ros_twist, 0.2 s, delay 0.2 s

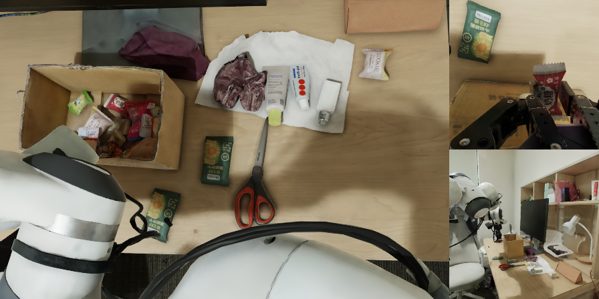R 583 460 130, 9 8 -99, 9 99 9, 28. Camera 469 132 868, 19 12 -97, -14 -98 -15

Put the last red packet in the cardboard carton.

twist: {linear: {x: 0.101, y: 0.024, z: 0.061}, angular: {x: 0.12, y: -0.16, z: 0.00}}
gripper: {position: 0.029}
